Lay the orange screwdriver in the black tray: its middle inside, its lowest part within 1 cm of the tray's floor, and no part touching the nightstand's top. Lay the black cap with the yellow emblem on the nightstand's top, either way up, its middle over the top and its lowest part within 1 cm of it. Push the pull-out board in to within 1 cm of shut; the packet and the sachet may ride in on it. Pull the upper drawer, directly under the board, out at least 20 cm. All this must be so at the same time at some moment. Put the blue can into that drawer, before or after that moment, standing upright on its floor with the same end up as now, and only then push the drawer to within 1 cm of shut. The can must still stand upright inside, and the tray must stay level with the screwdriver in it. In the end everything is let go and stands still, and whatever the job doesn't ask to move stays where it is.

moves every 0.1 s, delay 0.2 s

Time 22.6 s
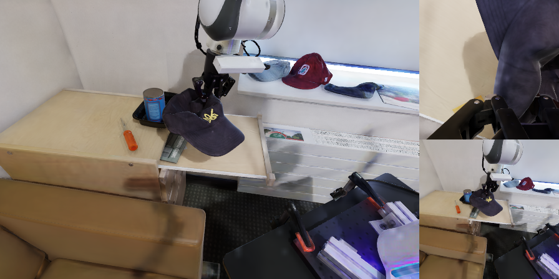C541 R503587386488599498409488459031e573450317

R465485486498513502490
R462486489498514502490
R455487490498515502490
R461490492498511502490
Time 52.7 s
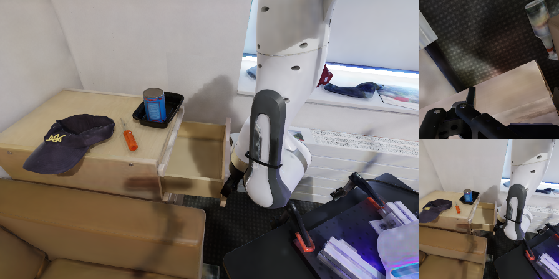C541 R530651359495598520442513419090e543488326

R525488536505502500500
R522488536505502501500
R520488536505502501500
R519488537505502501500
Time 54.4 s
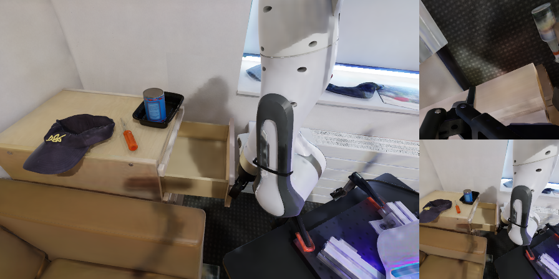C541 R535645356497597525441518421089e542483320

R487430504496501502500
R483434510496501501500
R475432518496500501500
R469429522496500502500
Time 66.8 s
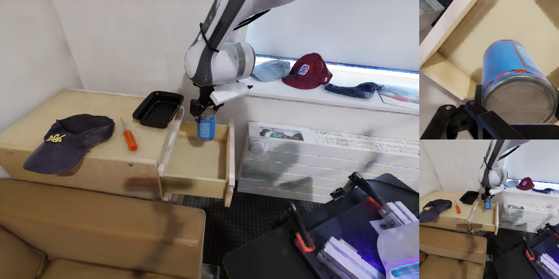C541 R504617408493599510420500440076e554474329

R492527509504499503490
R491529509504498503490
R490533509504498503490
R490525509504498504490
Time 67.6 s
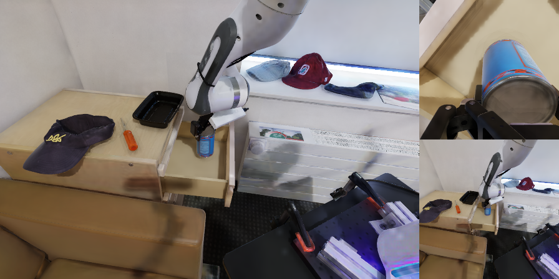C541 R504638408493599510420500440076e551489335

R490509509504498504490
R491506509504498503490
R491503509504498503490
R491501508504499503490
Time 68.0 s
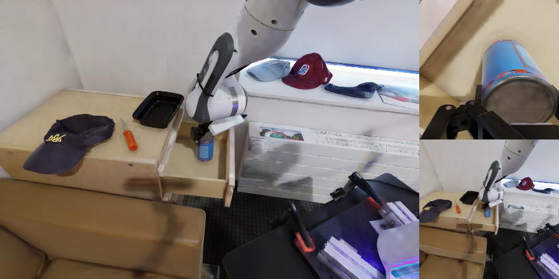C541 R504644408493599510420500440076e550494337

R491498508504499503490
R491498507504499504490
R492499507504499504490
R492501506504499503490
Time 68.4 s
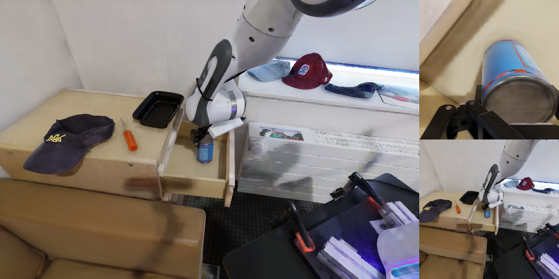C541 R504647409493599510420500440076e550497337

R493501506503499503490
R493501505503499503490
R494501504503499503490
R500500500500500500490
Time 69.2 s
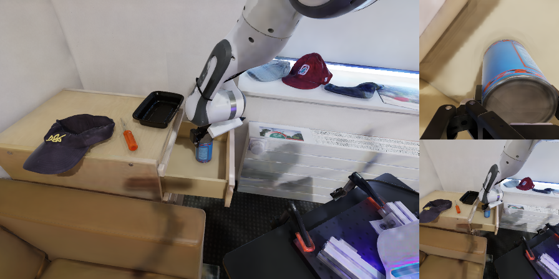C541 R503647409492599510420500440076e550498338

hold
R500500500500500500514
R500500500500500500514
R500500500500500500514
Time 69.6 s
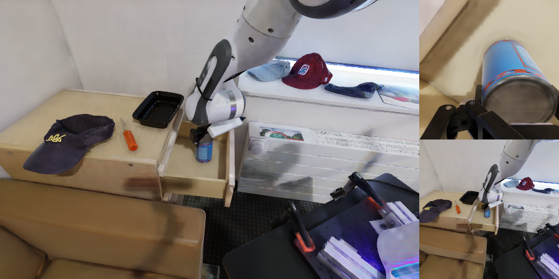C541 R503647409492599510420500440076e550498338

R500500500500500500508
hold
hold
hold
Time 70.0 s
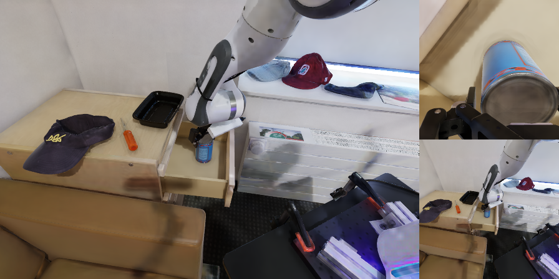C541 R503647409492599510420500440089e550496337

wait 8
R500483500
R500467500
R500444498
R502426494
R504415487499501498500
R505411481498502497500
R496415473497503497500
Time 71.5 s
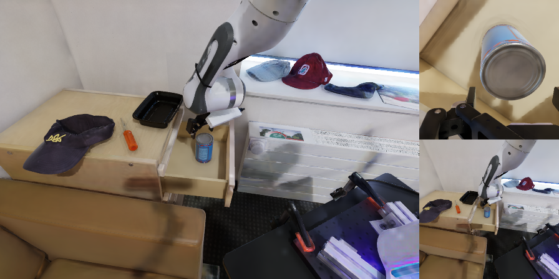C541 R500632413490599511420499440089e551488335

R487422467497504497500
R472435463498504497500
R461446461498504496500
R459461464499503497500
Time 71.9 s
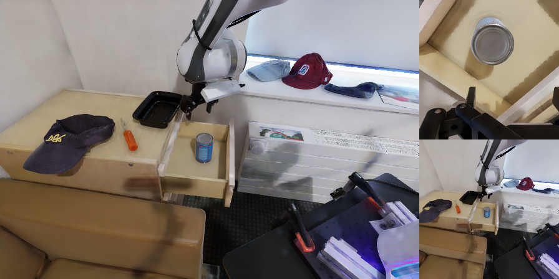C541 R493608408491599509418498442089e553473326

R461472470499503497500
R464478478499503497500
R477486487500503497500
R475488489500503497500
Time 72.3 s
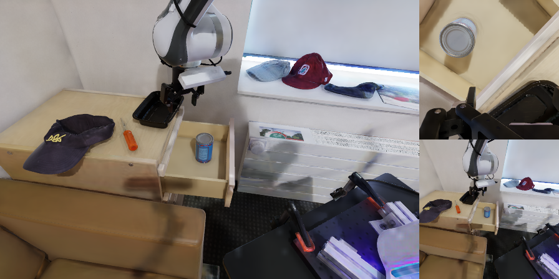C541 R479598398492599508417498444089e551468319

R471490487500503498500
R464490484500502498500
R470494488
R467498486500502497500
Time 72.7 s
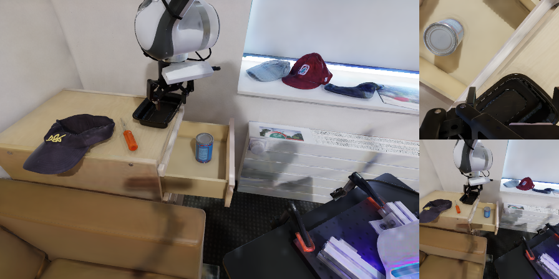C541 R471594393493600507416498446089e549469316

R465501485500502497500
R460502484500503497500
R467503488501502498500
R466506486501502498500
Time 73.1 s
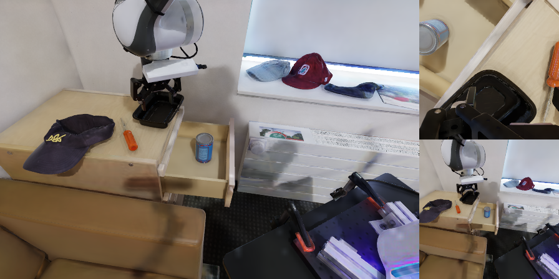C541 R463592389494600506415498447089e546471314

R467508486501502498500
R467509486501502498500
R469509486
R476508490
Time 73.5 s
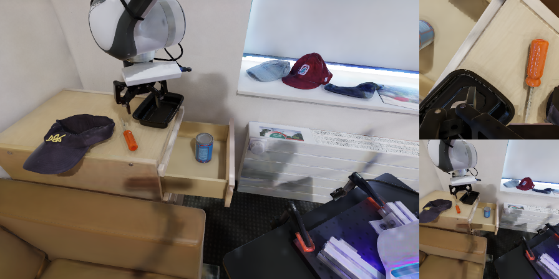C541 R453593384495600506414498448089e542475313

R480507492
R484506494500501498500
R485506494
R486505494
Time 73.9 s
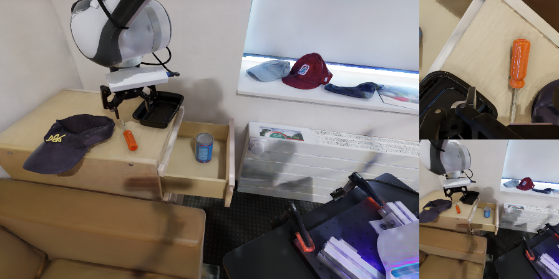C541 R446595380495600506414499449089e539479312

R487505494
R487505493
R488505493
R488505493
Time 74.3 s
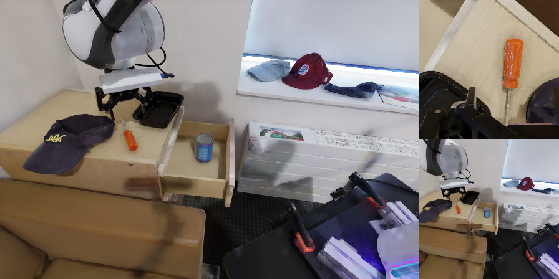C541 R443596379496600506414499449089e537482311

R491504494
R493503496
R495503497
R496502497
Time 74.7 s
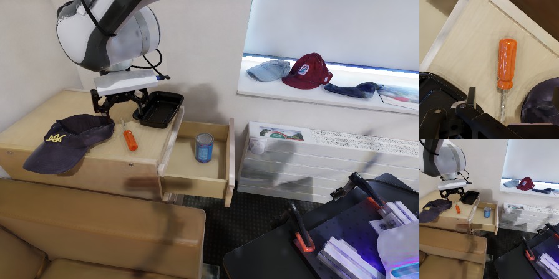C541 R441596378496600506414499449089e536483311

R497502497
R497502497
R497502497
R498501498
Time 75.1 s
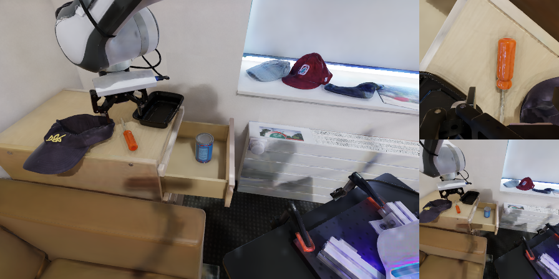C541 R441597377496600506414500450089e536484311

hold
hold
hold
hold
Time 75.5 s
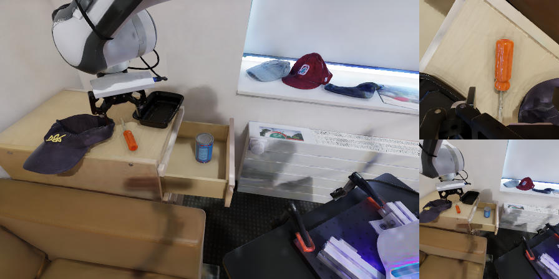C541 R440597377497600506414500450089e535485311

R501512501500501500460
R501524502500501500460
R500535503500501500460
R498539505500500501467
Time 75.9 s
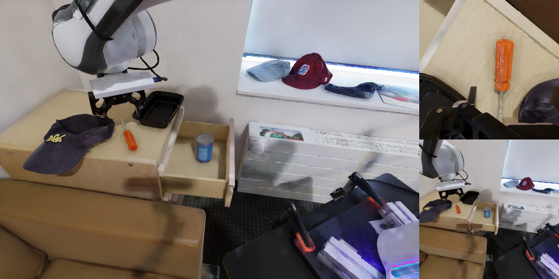C541 R441599376497600506413501450076e535486311

R495532506501500502477
R494527506501500503488
R493521506501500503500
R493517505500500503500
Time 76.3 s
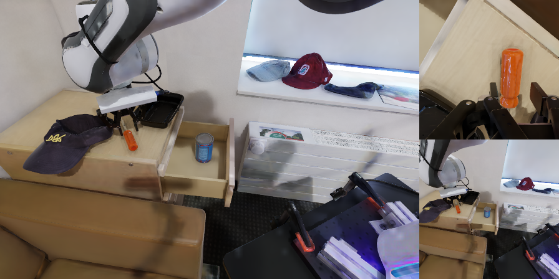C541 R442608376499600506413502450044e533491312

R493515505500501503500
R493513505500501503500
R494512505500501503500
R494511505500500503500
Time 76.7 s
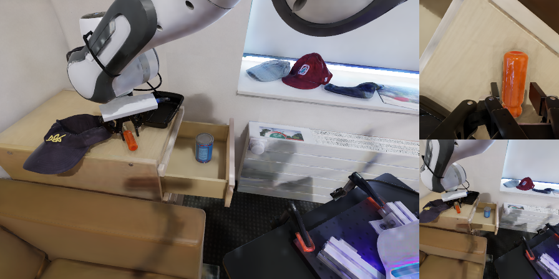C541 R442614377500600506413503450043e532495313

R494511504500500503500
R494511504501500503500
R494508504501500504500
R494505503501500504500
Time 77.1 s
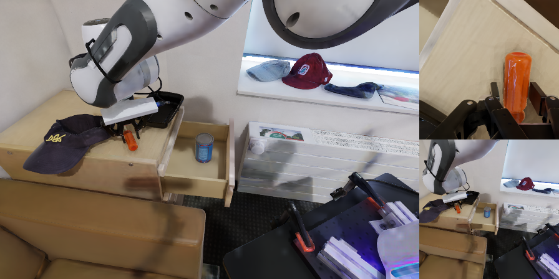C541 R441617377500600506413503450043e532498314

R494502503500500503500
R495501503
R495500503
R497501502
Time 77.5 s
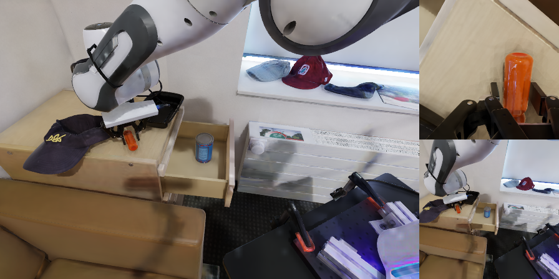C541 R441618378499600506413502450043e532499314

R497501502
R498501501
hold
hold
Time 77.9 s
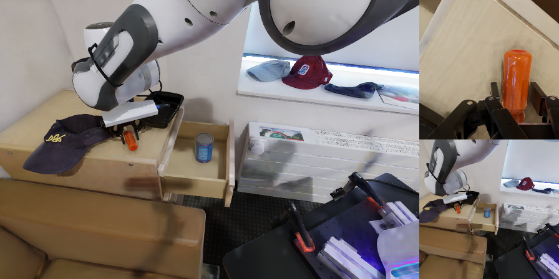C541 R440618378498600506413501451043e532499314

hold
hold
hold
hold
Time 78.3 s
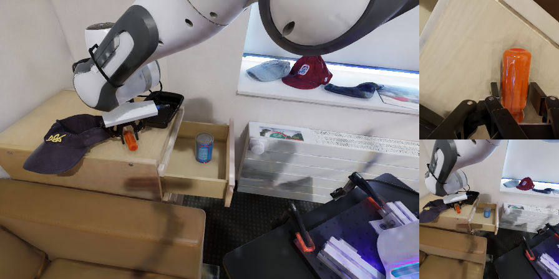C541 R440618378497600506413500451043e532500315

R500500500500500500460
R500500500500500500460
R500500500500500500460
R500500500500500500470
R500500499500500500470
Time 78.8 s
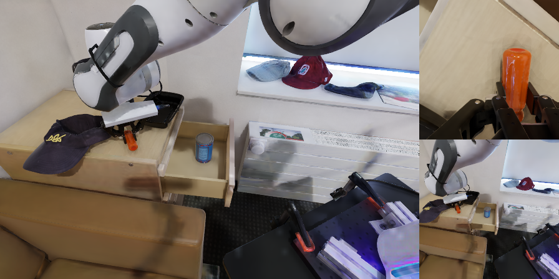C541 R440618378497600506413500451030e532500315

R500500499500500500470
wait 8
R501488500
R501476500501502500490
R504457504502508501490
R507439508502515502490
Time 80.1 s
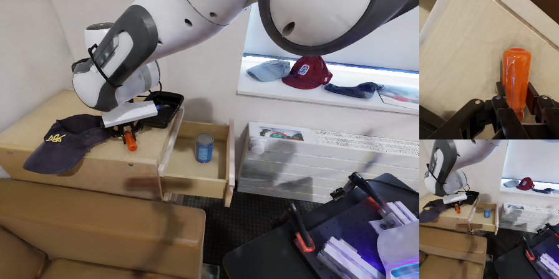C541 R439618378497600506413500450030e532498314

R517445518502518502490
R527458526501519501490
R535474532500519500490
R537487536500518500490
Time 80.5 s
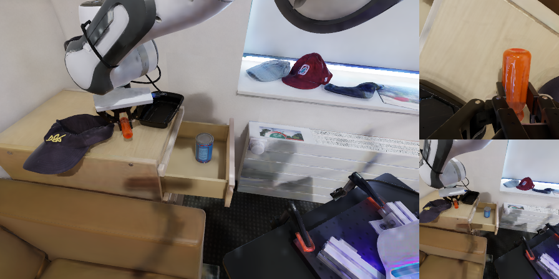C541 R438606383494599510409498459030e533493313

R536493537500517500490
R533494538500517501490
R523494527500513501490
R521496528501513501490
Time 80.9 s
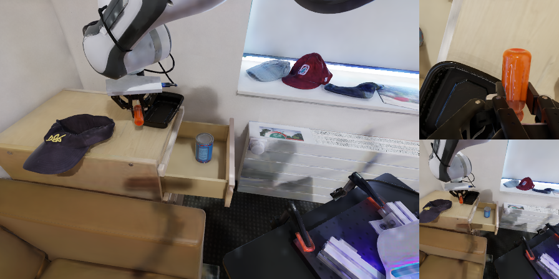C541 R448602396496599513403499476030e536490316

R521498530501514502490
R522501535502515502490
R519513531501513502490
R514522524501509501490
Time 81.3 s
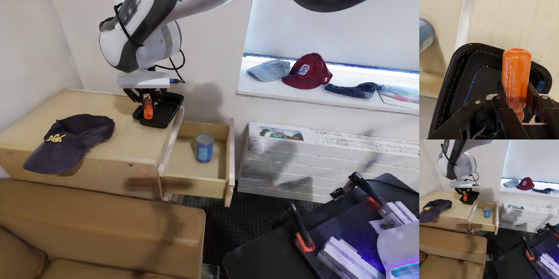C541 R454602405496599514401498487030e537491319

R507526517501507501490
R500521511501505501490
R496518508501504501490
R495514506500503502490
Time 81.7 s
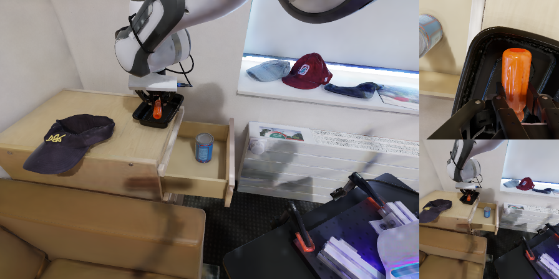C541 R459607410497599515400498493030e538493321

R495511506500503502490
R496510506500503502490
R496509506
R496506506
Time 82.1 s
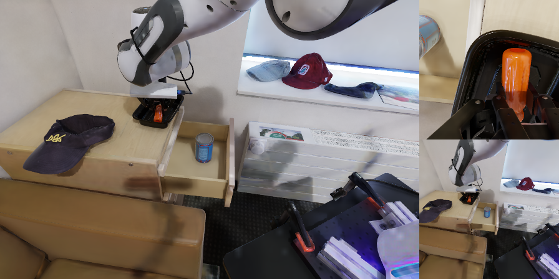C541 R459613411497599516400498494030e537497322

R496506505
R495506505
R495507505
R495505504
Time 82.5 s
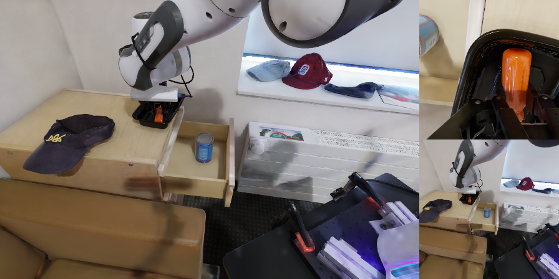C541 R459615411497599516400498494030e537499323

R496503504
R496500504
R496500504
R496500504
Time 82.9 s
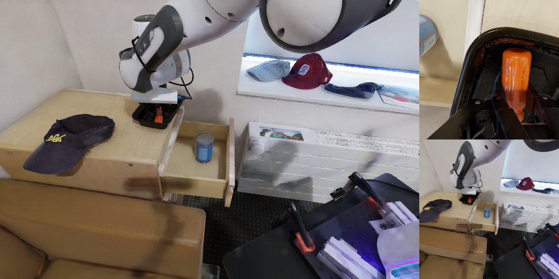C541 R459616411497599516400498494030e537500323

R496500504
R497500504
R498500503
hold
hold
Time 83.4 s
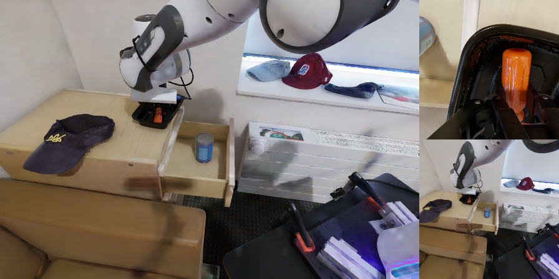C541 R458616412495599515400496496030e537501324

hold
hold
R502500499
R502500499
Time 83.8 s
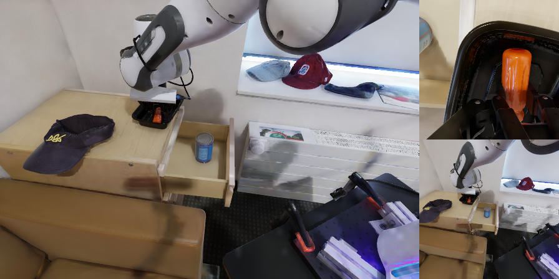C541 R458616412495599515400495496030e537501324

R502500499
R502500499
R502500499
R502500499
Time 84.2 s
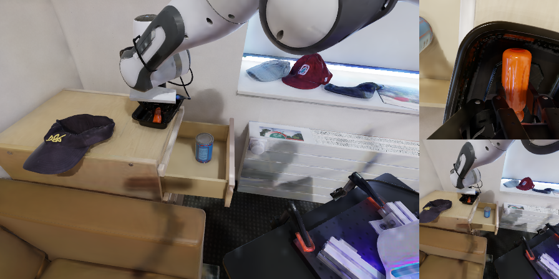C541 R458616412495599516400496496030e537501324

R502500499
R502500499
R502500499
R502500499
R502500499
R502500499
R502500499
R502500499500500499517
R502500499500500499517
R501500499500500499517
R500499500500500500510
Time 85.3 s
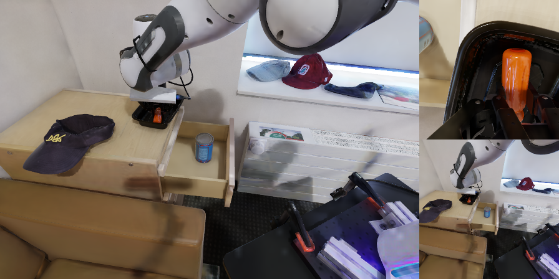C541 R458617412496599515400496496037e537501324

R499498501
R499498501
R499498501
R499499501
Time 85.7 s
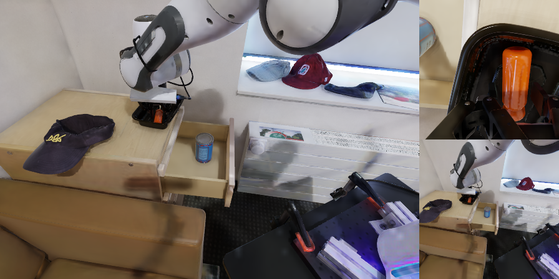C541 R458617412496599515400497496047e537501324

R499499500
R498499500
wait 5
R500484498
R501469496
R508458489500497500500
R518453482499494499500
R533465472498487497500
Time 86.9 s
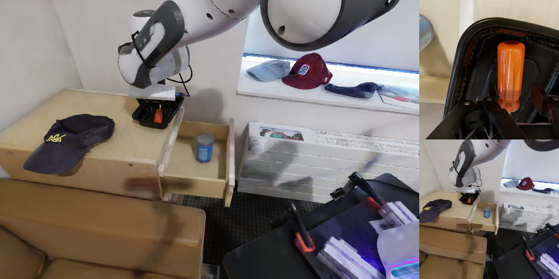C541 R457611413495598517400495496047e538497323

R545478467498481496500
R541490470498483497500
R542498468498480497500
R541500467497476498500
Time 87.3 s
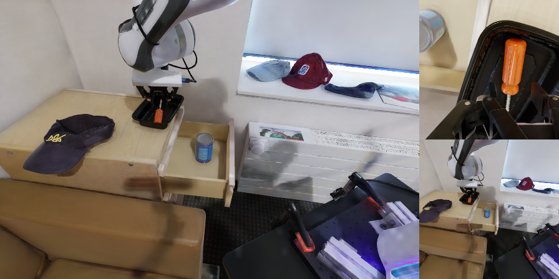C541 R464601409495599516401498485047e541485320

R545502466497473498500
R549501467497472498500
R540499473498478499500
R540499473498479500500
